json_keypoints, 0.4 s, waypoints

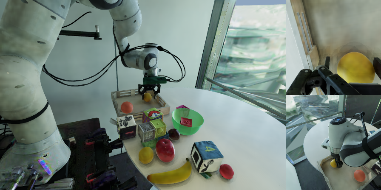R 530 286 35, 0 0 -100, -98 20 0, 74. Camera 189 -449 493, 33 82 -47, 93 -36 4
{"arm": {"points": [529.7, 286.3, 154.9, 576.1, 276.2, 35.0, 483.7, 295.4, 34.8]}}

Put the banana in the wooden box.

{"arm": {"points": [520.1, 253.4, 188.0, 565.7, 242.5, 68.0, 474.2, 263.9, 68.1]}}
